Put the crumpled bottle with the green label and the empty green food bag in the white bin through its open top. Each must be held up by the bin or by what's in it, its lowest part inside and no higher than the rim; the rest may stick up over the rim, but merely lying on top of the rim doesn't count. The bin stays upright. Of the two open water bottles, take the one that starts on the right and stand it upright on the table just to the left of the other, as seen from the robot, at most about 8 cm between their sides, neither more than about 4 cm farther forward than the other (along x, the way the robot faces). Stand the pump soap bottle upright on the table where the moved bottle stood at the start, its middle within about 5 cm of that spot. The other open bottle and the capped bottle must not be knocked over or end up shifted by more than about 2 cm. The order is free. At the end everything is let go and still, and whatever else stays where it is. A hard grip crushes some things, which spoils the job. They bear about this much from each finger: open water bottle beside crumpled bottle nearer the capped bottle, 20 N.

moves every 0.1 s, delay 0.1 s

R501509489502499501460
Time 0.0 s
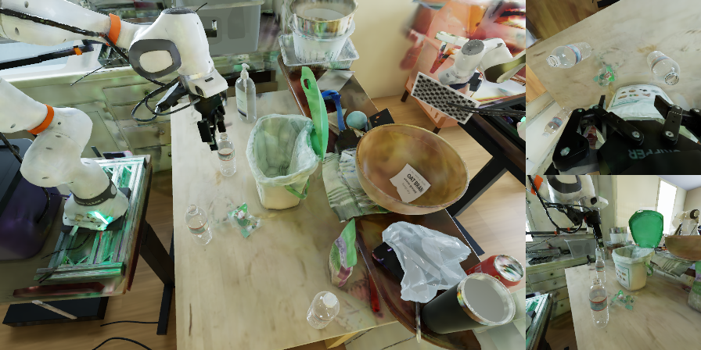C553 R470657397516596479515519597088e342570395

R502517479503498502460
R504525468505497503462
R506530462507497503471
R507530462508497503481
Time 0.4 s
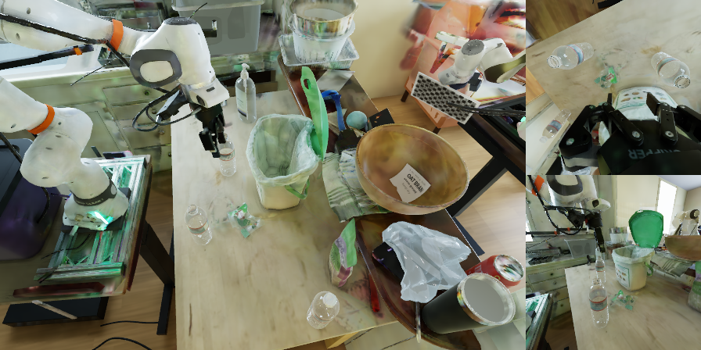C553 R470661391515597481514517598060e344570394

R509530463509496504490
R511530464509496504500
R512528466509496504500
R516528466509496504500
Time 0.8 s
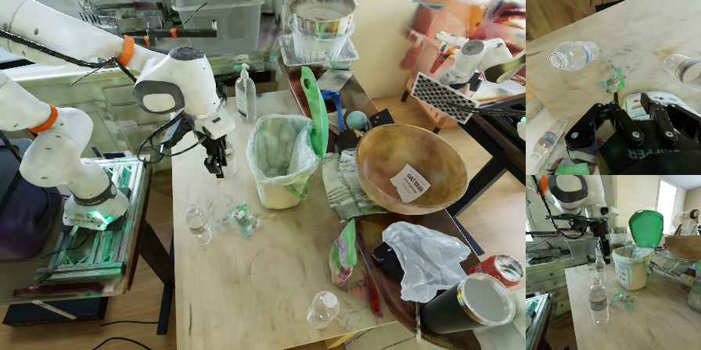C553 R471670380511599489511510599046e350569392

R521527466509495504500
R525524467509495504500
R531524468510495504500
R535524469511495505500
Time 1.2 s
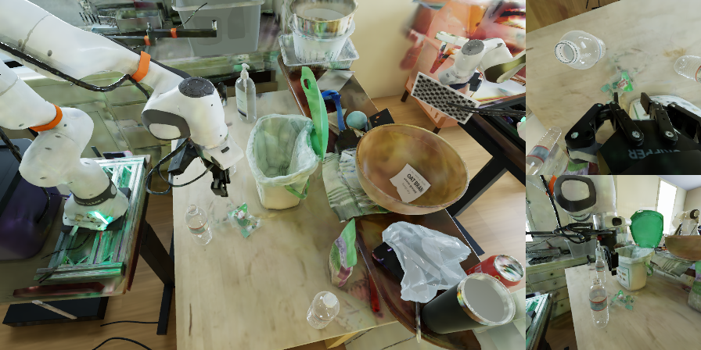C553 R474679370507600498507502600046e360569389

R538524471511495505500
R534528476509495505500
R528529482507496505500
R522527488505497504500
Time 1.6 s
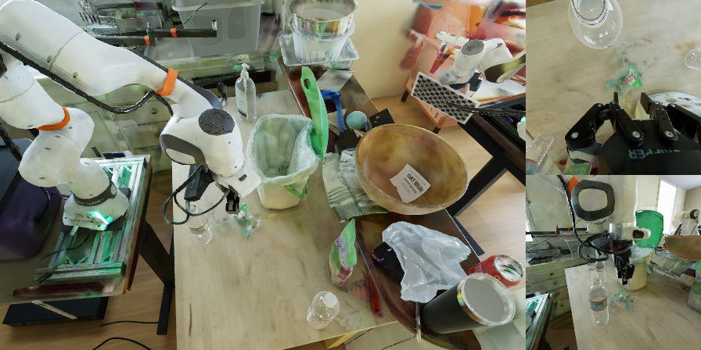C553 R482687362503600507503492600046e375570386

R518522492504497503500
R515516493504498502500
R512512495503498501500
R510509495
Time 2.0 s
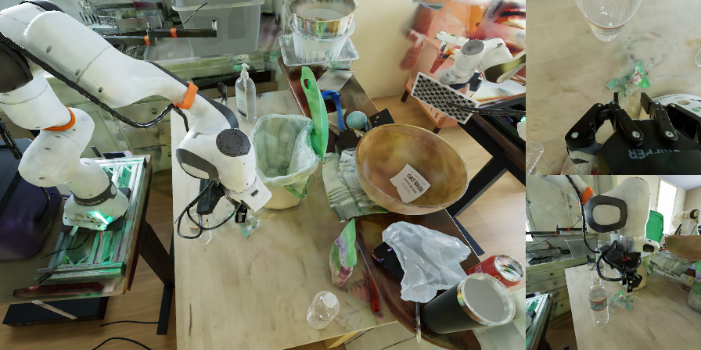C553 R486695360500599511501489599046e385573385

R508508497
R507507497
R507507498
R507507498
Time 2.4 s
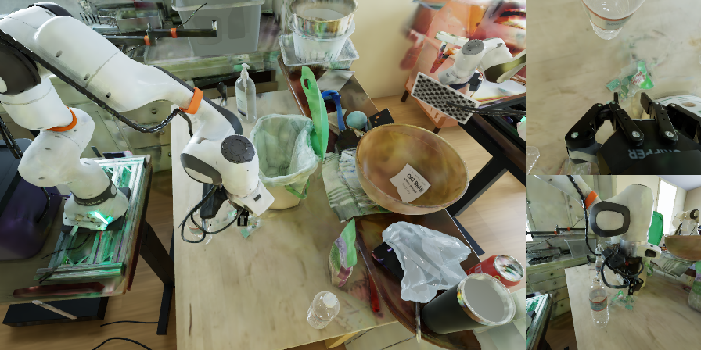C553 R486698360498599511501489599046e388574384

R507506498
R507503498
R506501499
R506499499
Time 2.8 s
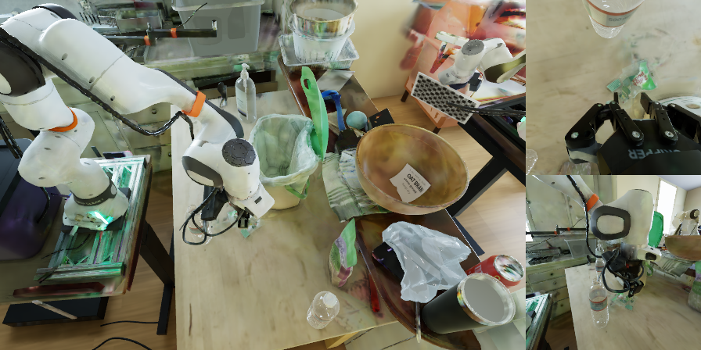C553 R487701360498599511501489599046e389575384

R506498499
R506498499
R505498498
R504499498
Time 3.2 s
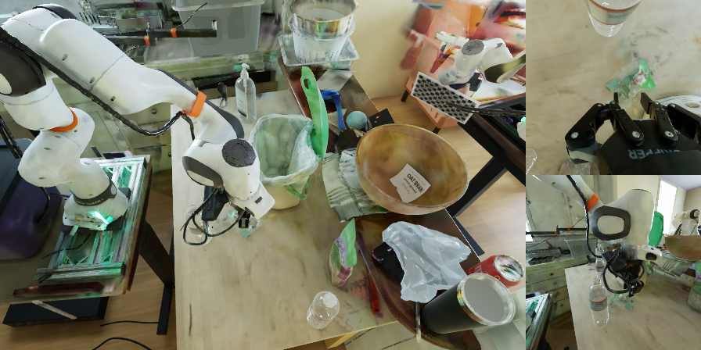C553 R487700360499599512500488599046e390575384

R502500498
hold
hold
hold
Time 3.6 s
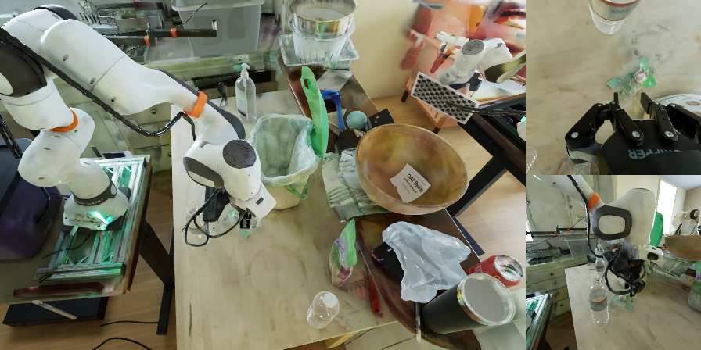C553 R488700359500599512500488599046e390575384

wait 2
R500509502
R500517503
R500523503
R499523504
R499521505
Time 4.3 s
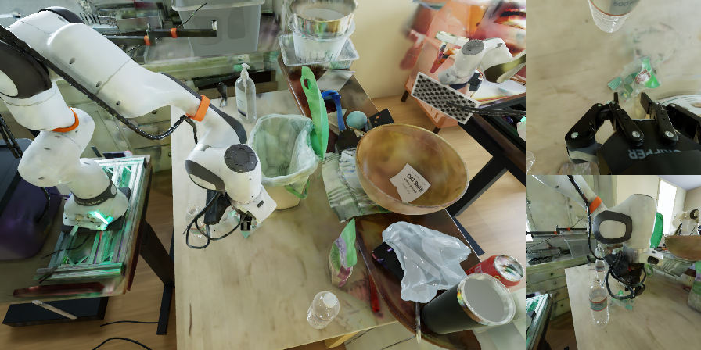C553 R489704359499599513500487599046e392576384

R498517506
R498514506
R498512506
R497511506
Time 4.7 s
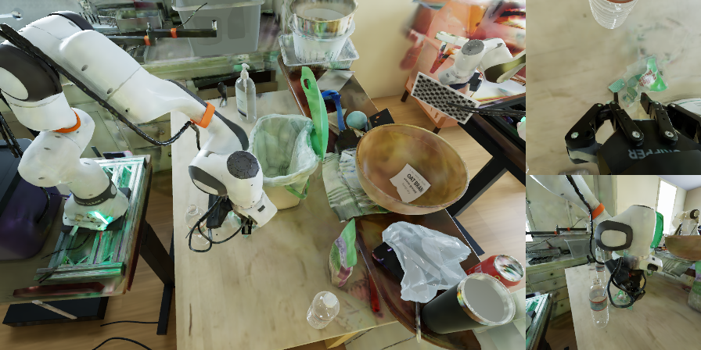C553 R489709359499599512501488599046e396578383

R497511506
R496510506
R496507506
R496504506
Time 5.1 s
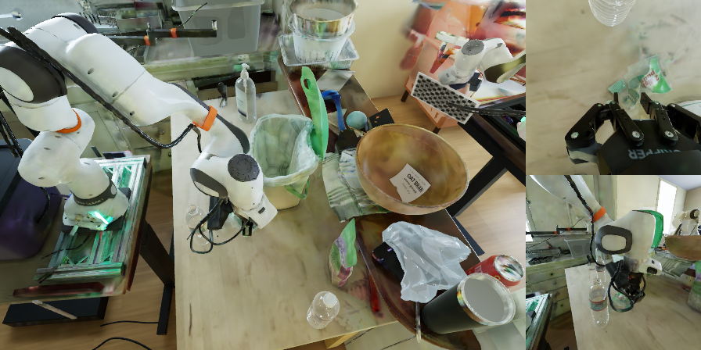C553 R489712359499599512501488599046e397579383

R496502505
R496501505
R496501505
R497500503
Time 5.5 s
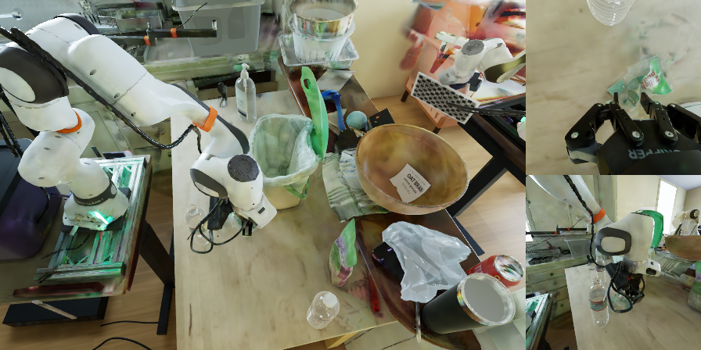C553 R489713360499599512500488599046e398579383

R497498502
R498497501
R499496500
R499496500
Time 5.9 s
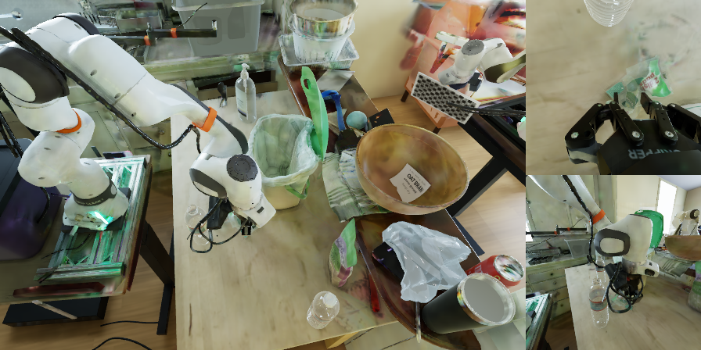C553 R488713361499599512500488599046e398579383

R499497500
hold
hold
hold
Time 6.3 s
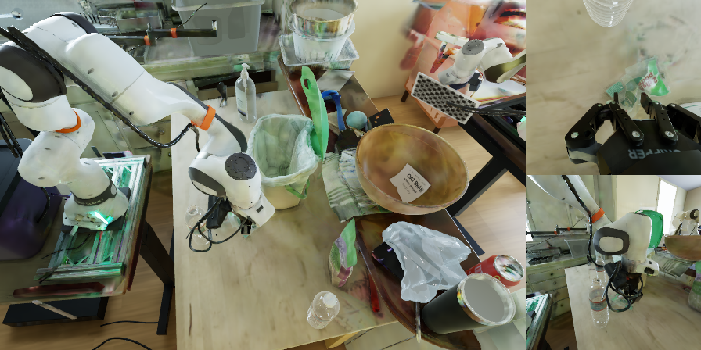C553 R488712361500599512500488599046e397578383

hold
hold
R500501500500501500460
R500501500500501500460
R500501500500500500460
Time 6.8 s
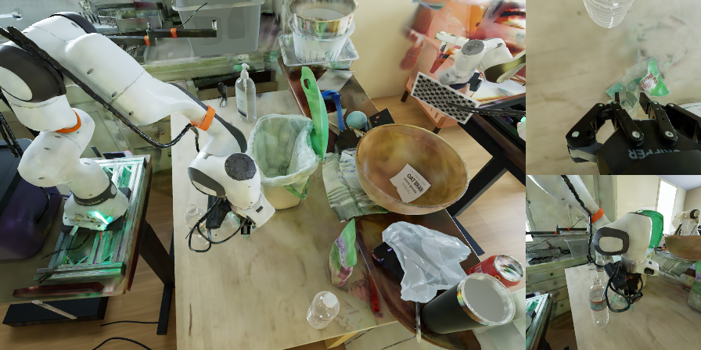C553 R488713361500599512500488599037e397578383

R501501500500500500467
R501500500500500500476
R501500500500500500486
R501501500500500500491
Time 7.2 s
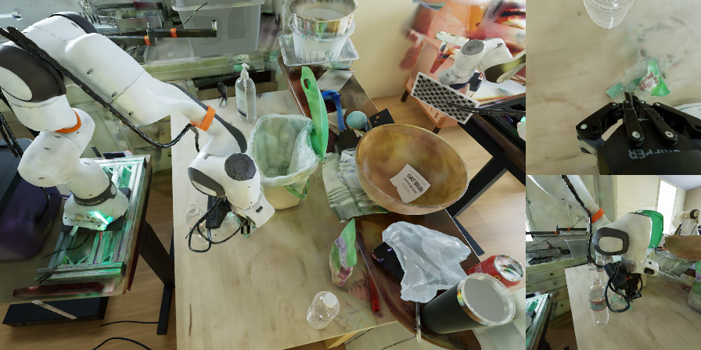C553 R488712361500599512500488599008e397578383

R501501501500500500493
R500502501500500500493
R500502501500500500493
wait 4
R497486502
R493470503500501500493
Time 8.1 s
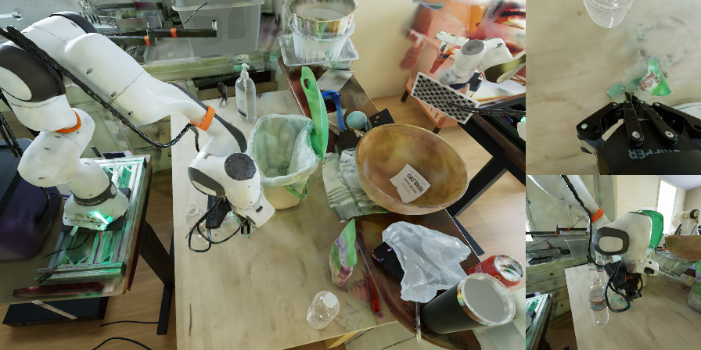C553 R488712361500599512500488599006e396578383

R488447505
R482428506499503501495
R478415506499503501495
R476410506498504500495
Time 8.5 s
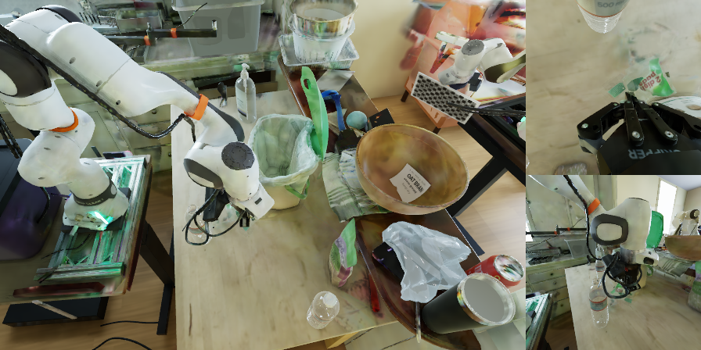C553 R487701363501599513501487599004e389575384

R476412507498506500495
R478416508497507500495
R484424511496514500495
R492430513494520499495
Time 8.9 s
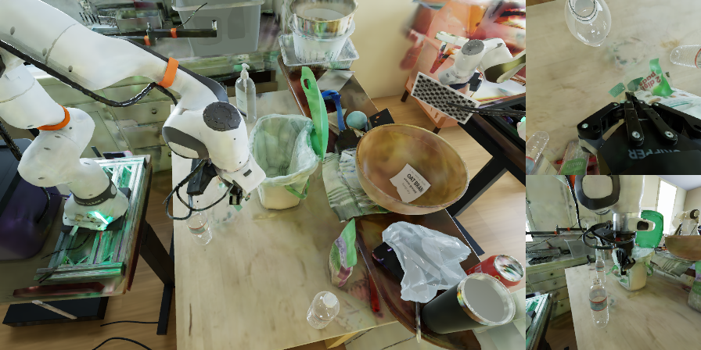C553 R483676366503599513506487599004e372570386

R503443517494523499495
R512455519494525499495
R511472512495518500495
R507484504496511502495
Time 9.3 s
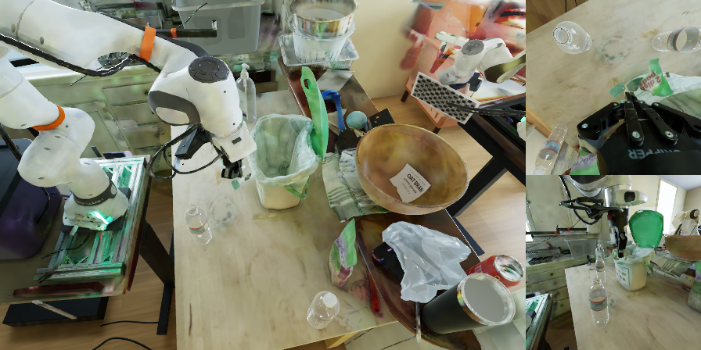C553 R484660373509599508526490596004e363569389

R502492496497506502495
R500494492498504503495
R500494492498503502495
R500494492498502502495
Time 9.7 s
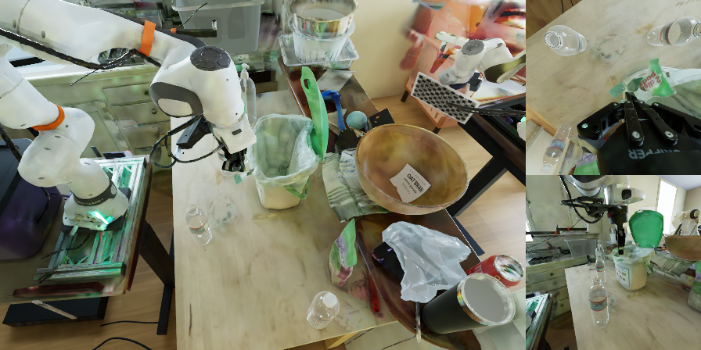C553 R485659375509599507531491594004e363569389

R500495493
R501496495
R501499497
hold
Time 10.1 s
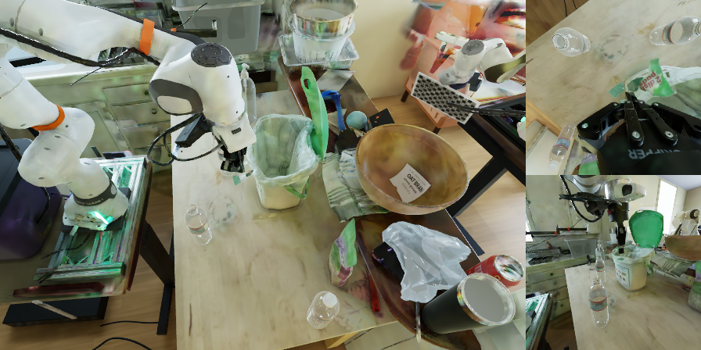C553 R485657373508600505533493594004e363569389

R501501501
R500501502
hold
hold
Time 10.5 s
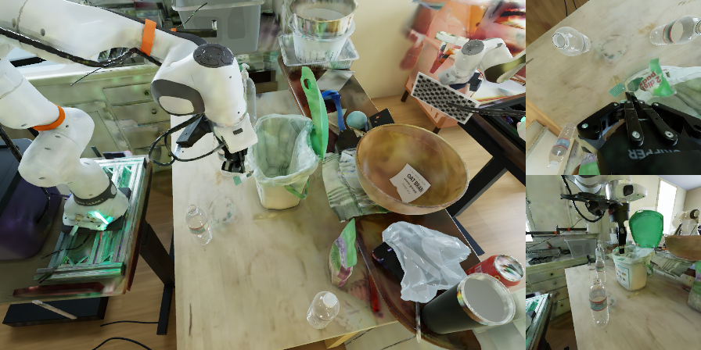C553 R485657373508600505533493594004e364569389

hold
hold
R509494509499502500495
R519489520499505499495
R520489520499505500495
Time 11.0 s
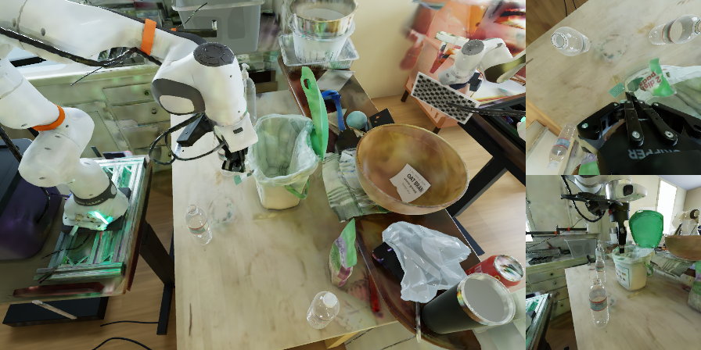C553 R486657373508600505534493594004e364569389

R526489526499505500495
R530490527499505500495
R534490530499505500495
R529492525499504500495
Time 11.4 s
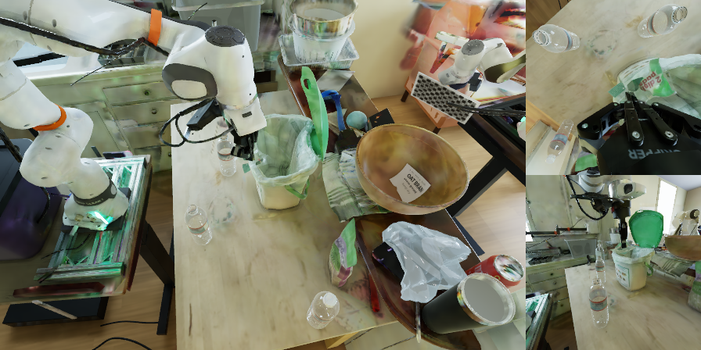C553 R493653381509599503539493592004e368569390

R530496526499504500495
R532500527499505500495
R536501531499506500495
R530502526499504501495
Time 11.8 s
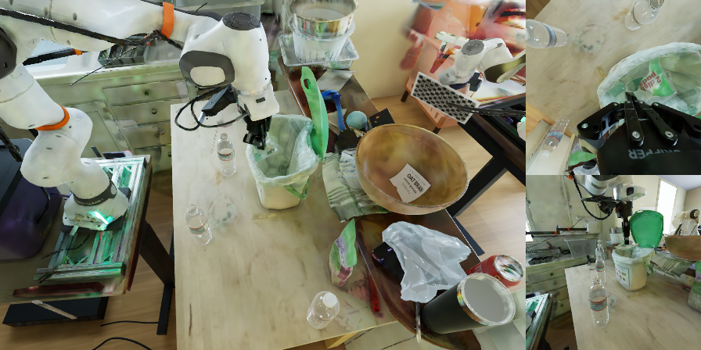C553 R501651389511599502543494590004e375570390

R526515521499503501495
R523528517
R521537514
R519544511
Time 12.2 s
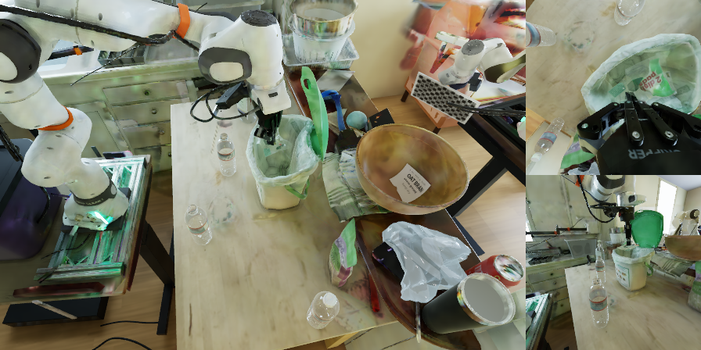C553 R508655395509600500546496588004e382572391

R515548508
R511550505
R506539504
R502539503500501501495
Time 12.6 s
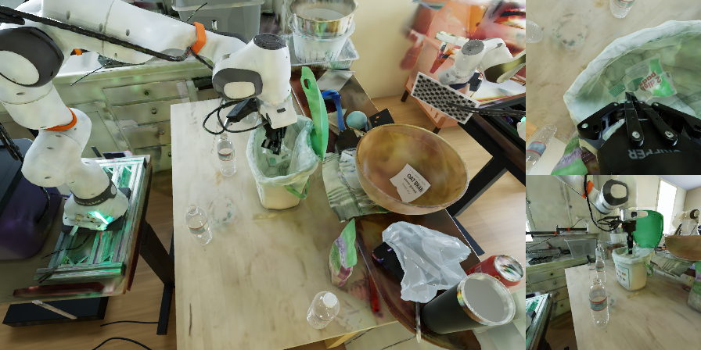C553 R512668397508600500547496588004e390575392

R501540503500501502495
R501546503501500503495
R502539503
R502541503501500502495
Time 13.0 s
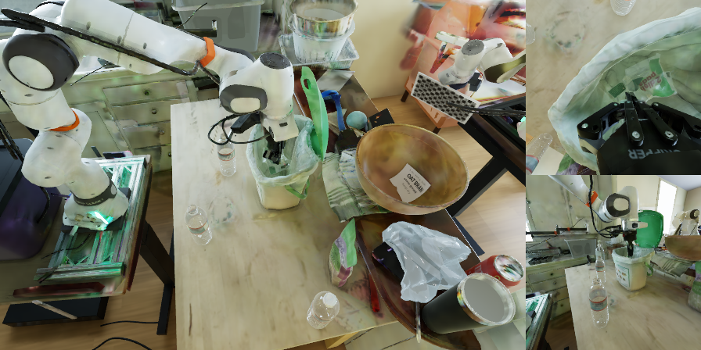C553 R512680397504600500547498588004e395577392

R502538503501500502495
R501536503501500502495
R502533503
R503527502500500500496
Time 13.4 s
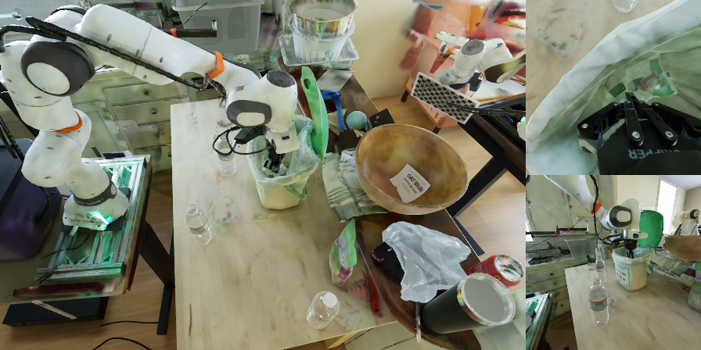C553 R512691397500600500547500588004e400580392

R503522502
R503517503
R503514503
R502512503
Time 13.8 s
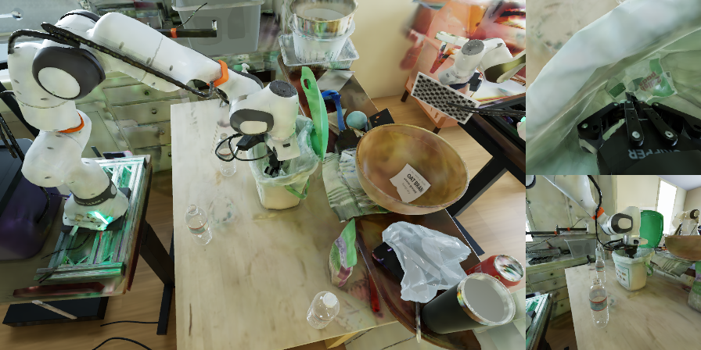C553 R512698397498600499547502588004e404582392

R502512503
R501512503
R501512503
R500510503
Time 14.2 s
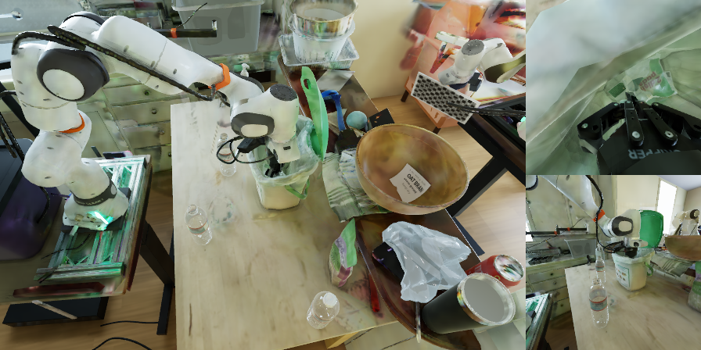C553 R512700397498600499547502588004e405583392

R500507503
R500505503
R500503503
R499502502
